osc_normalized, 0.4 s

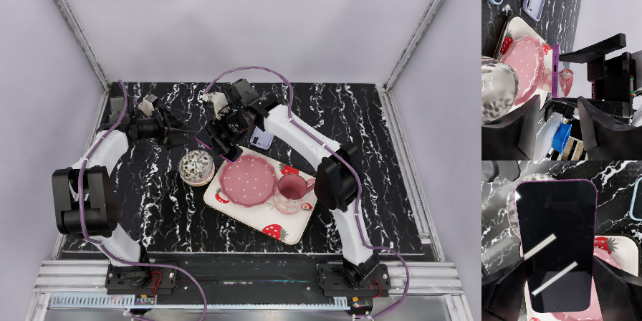R 358 83 160, 11 66 -75, 83 -48 -29, 72. L 374 181 195, 42 -82 -40, 15 -37 92, 43. Camera -162 18 959, 50 0 -86, 1 -100 0

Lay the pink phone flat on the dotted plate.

[-0.165, -0.309, -0.189, -0.245, -0.096, -0.222, 0.30, 0.442, -0.183, -0.136, 0.478, -0.367, -0.215, -0.63]
